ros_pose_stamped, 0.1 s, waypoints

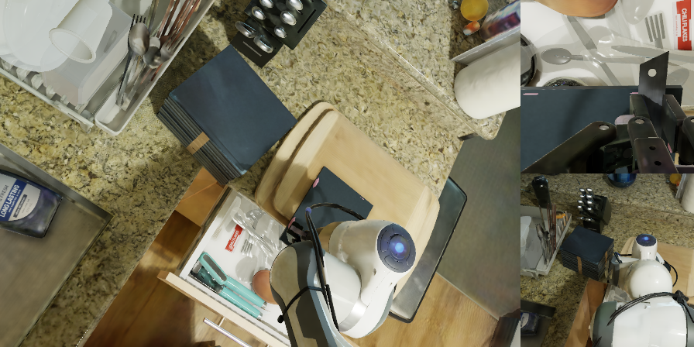R 472 -202 83, 4 -3 -100, 54 84 0, 17. Camera 425 240 1000, 19 -35 -92, 3 -93 36
pose: {position: {x: 0.4724, y: -0.2018, z: 0.0833}, orientation: {x: 0.284, y: 0.959, z: -0.007, w: 0.023}}
gripper: {position: 0.0166}

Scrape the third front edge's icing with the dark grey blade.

pose: {position: {x: 0.4937, y: -0.2412, z: 0.1141}, orientation: {x: 0.325, y: 0.946, z: 0.000, w: 0.001}}
gripper: {position: 0.0000}
